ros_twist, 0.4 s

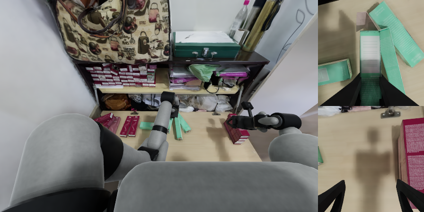R 445 -374 184, 56 13 -82, 0 -99 -16, 69. L 533 -18 138, 31 -18 -93, -28 -96 9, 18. Base. Camera 65 61 718, 70 0 -72, 0 -100 0

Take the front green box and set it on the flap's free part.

right_twist: {linear: {x: 0.004, y: 0.119, z: 0.011}, angular: {x: 0.23, y: -0.05, z: 0.01}}
right_gripper: {position: 0.070}
left_twist: {linear: {x: 0.037, y: -0.038, z: 0.097}, angular: {x: -0.23, y: -0.04, z: 0.05}}
left_gripper: {position: 0.012}
cmd_vel: {linear: {x: 0.000, y: 0.000}, angular: {z: 0.000}}
